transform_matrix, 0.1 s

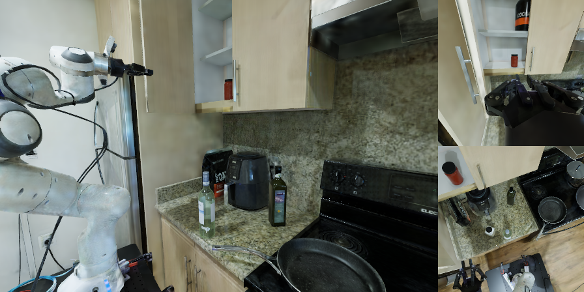R 284 190 764, 100 -6 -3, -6 -100 -2, 27. Camera -39 -740 550, 61 78 -14, 79 -62 -2
matrix: 0.031 -0.059 0.998 0.284 -0.021 -0.998 -0.058 0.190 0.999 -0.019 -0.032 0.764; gripper: 0.027

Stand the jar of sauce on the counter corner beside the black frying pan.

matrix: 0.037 -0.008 0.999 0.323 0.004 -1.000 -0.009 0.164 0.999 0.005 -0.037 0.753
